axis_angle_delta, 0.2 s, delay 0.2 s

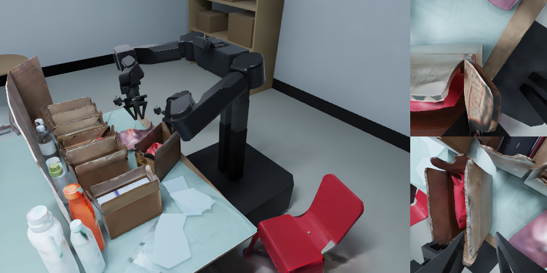R 515 -50 262, 5 41 -91, 45 -82 -35, 38. L 374 -13 146, 11 -8 -99, -88 -47 -6, 3. Base. Camera 906 990 893, -48 -67 -56, -81 59 0

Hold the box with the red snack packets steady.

right position: 0.0 0.0 0.0; gripper: 3.8
left position: -0.1 0.1 0.0; rotation: 0.36 0.34 0.87 0.4; gripper: 2.0
base: 0.0 0.0 0.0
